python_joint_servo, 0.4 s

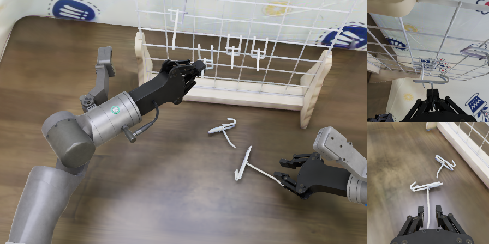R joints 21 44 -46 -77 26 4 42, 442 -125 67, 31 77 -56, 93 -38 0, 21. L joints -14 10 6 -80 -119 43 18, 556 49 230, 65 -75 -6, 18 8 98, 3. Camera 131 36 905, 42 4 -90, 10 -100 0
right.servo_j([0.374, 0.776, -0.804, -1.342, 0.451, 0.069, 0.734])
right.gripper.move(0.021)
left.servo_j([-0.237, 0.167, 0.100, -1.398, -2.081, 0.744, 0.310])
left.gripper.move(0.003)

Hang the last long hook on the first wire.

right.servo_j([0.405, 0.674, -0.841, -1.232, 0.406, 0.040, 0.715])
right.gripper.move(0.022)
left.servo_j([-0.340, 0.159, 0.110, -1.247, -2.090, 0.779, 0.269])
left.gripper.move(0.000)
